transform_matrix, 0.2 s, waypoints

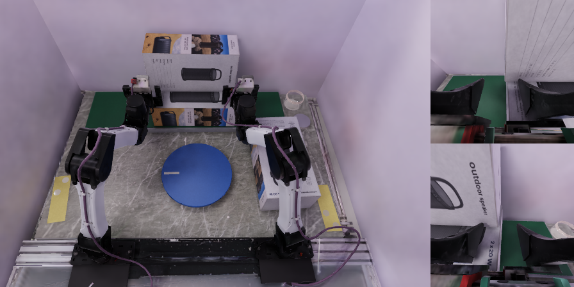R 589 -172 186, 100 3 4, 3 -100 1, 85. L 590 198 177, 100 1 2, 1 -100 -1, 85. Camera -184 -18 956, 55 -6 -83, -4 -100 5
right matrix: -0.045 0.025 0.999 0.589 0.010 -1.000 0.026 -0.172 0.999 0.011 0.044 0.186; gripper: 0.085
left matrix: -0.018 0.010 1.000 0.590 -0.014 -1.000 0.010 0.198 1.000 -0.014 0.018 0.177; gripper: 0.085

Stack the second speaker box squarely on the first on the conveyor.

right matrix: -0.041 0.015 0.999 0.590 0.013 -1.000 0.016 -0.175 0.999 0.013 0.041 0.184
left matrix: -0.044 0.024 0.999 0.590 -0.008 -1.000 0.023 0.198 0.999 -0.007 0.044 0.186
